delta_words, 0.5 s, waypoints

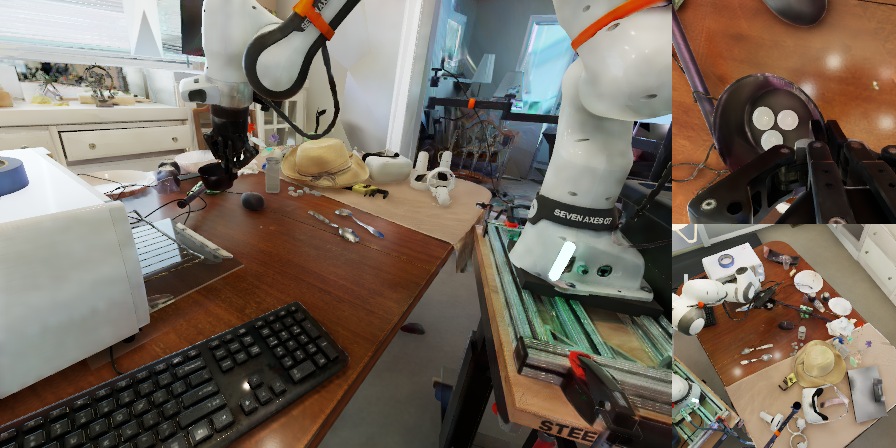R -223 223 721, -12 96 24, 90 21 -38, 8. Camera 356, 3 42 91, 100 -8 0

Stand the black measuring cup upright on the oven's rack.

R left 48 up 7 near 192 ccw 29 tipleft 1 close 8
